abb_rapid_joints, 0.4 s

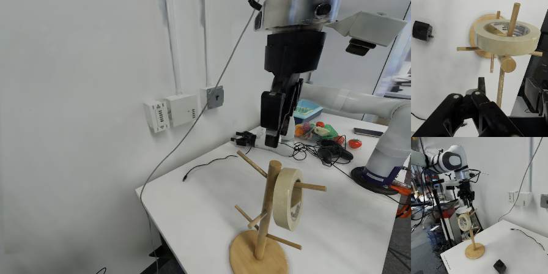R joints 22 9 -5 -98 1 108 4, 587 183 400, 0 0 -100, -22 98 0, 52. Camera 452 456 553, 70 -54 -48, -63 -78 -5
MoveAbsJ [21.9,9.4,-5.2,-97.6,1.2,107.5,4.2], vmax, fine, tool0;
g_MoveTo 51.9;

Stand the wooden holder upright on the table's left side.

MoveAbsJ [21.9,9.0,-5.2,-98.2,1.2,107.7,4.1], vmax, fine, tool0;
